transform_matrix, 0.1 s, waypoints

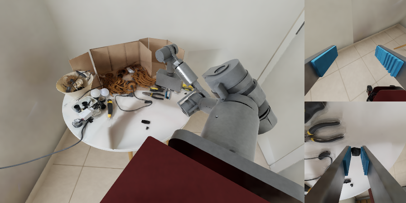R 277 -655 72, 0 -1 -100, -100 -7 0, 19. L 462 366 -36, 75 -1 -66, 0 -100 2, 74. Base. Head -58 46. Camera 21 -65 682, 37 -59 -72, -85 -53 0
right matrix: 0.069 -0.998 0.002 0.277 -0.998 -0.069 -0.007 -0.655 0.008 -0.002 -1.000 0.072; gripper: 0.019
left matrix: 0.664 -0.002 0.748 0.462 0.013 -1.000 -0.015 0.366 0.748 0.020 -0.663 -0.036; gripper: 0.074
base: 0.000 0.000 0.000
head: -1.013 0.799

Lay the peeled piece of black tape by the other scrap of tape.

right matrix: 0.095 -0.995 0.001 0.229 -0.995 -0.095 -0.005 -0.752 0.005 0.000 -1.000 0.068; gripper: 0.015
left matrix: 0.664 -0.002 0.747 0.462 0.013 -1.000 -0.015 0.366 0.747 0.019 -0.664 -0.036
base: 0.000 0.000 0.001
head: -1.002 0.799
